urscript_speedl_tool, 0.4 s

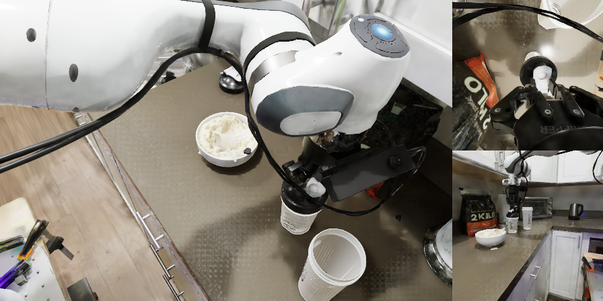R 163 547 360, -1 99 10, -91 4 -41, 32. Camera 728, 0 78 62, 100 -1 0

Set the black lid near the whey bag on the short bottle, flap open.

speedl(in_tool([-0.003, -0.002, -0.003, -0.03, 0.08, -0.69]), a=5)
rq_move(255)
